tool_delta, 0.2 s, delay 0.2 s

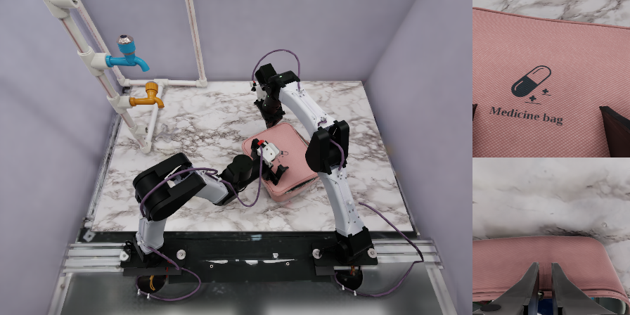R 130 771 579, -9 97 24, 90 -2 44, 11. L 145 741 410, 80 7 59, 59 0 -80, 89. Camera 852, 0 87 49, 100 0 0

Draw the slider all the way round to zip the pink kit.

R497455489505501495497 L482499497501492500500
